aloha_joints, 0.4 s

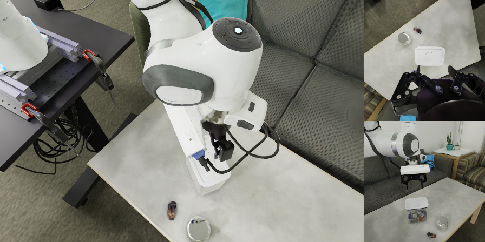R joints -20 46 23 -108 -32 150 -26, 609 40 285, 0 0 -100, -76 66 1, 88. Camera 665 -222 814, -25 46 -85, 88 48 0
[-0.357, 0.804, 0.404, -1.893, -0.563, 2.611, -0.456, 1.00]

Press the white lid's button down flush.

done
